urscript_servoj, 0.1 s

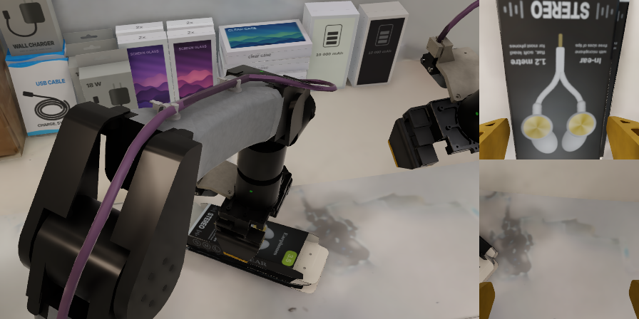R joints -13 67 67 -62 -6 -12, 271 -274 216, 48 -1 -88, 1 -100 2, 93. L joints -43 122 100 -68 -4 -95, 308 -41 71, 5 5 -100, 79 -61 0, 69. Camera -77 76 620, 68 -18 -71, -25 -97 0
servoj([-0.2223, 1.1739, 1.1740, -1.0827, -0.0969, -0.2123]) # right
rq_move(1) # right
servoj([-0.7556, 2.1347, 1.7466, -1.1861, -0.0749, -1.6590]) # left
rq_move(67) # left

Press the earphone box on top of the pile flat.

rq_move(0) # right
servoj([-0.7358, 2.0382, 1.6677, -1.0271, -0.0280, -1.6182]) # left
rq_move(172) # left
